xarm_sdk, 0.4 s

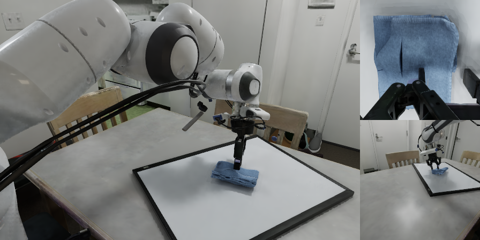R 677 -81 36, -33 -11 -94, 89 30 -34, 56. Camera -14 -364 537, 72 56 -41, 62 -79 0
arm.set_servo_cartesian([677.1, -80.6, 36.2, -159.9, 0.1, 108.4])
arm.set_gripper_position(540)

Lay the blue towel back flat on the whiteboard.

arm.set_servo_cartesian([677.6, -80.5, 34.4, -160.0, 0.2, 108.4])
arm.set_gripper_position(156)
